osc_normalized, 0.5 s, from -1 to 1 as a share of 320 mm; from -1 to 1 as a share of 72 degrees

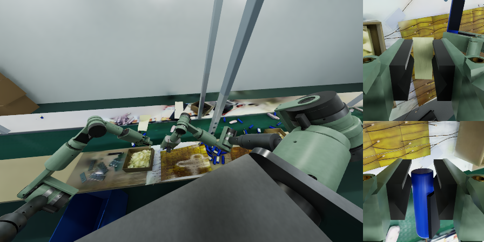R 507 -67 125, 34 24 -91, 31 88 35, 18. L 544 34 203, 0 -52 -86, -39 -79 48, 16. Base. Head -24 45. Camera 101 -23 811, 65 -28 -71, -40 -92 0

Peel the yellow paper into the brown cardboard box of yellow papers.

[0.333, 0.046, -0.161, 0.030, 0.008, -0.211, 1.00, 0.001, 0.287, -0.174, 0.052, 0.013, 0.102, 0.64, 0.000, 0.000, 0.000, 0.000, 0.000]
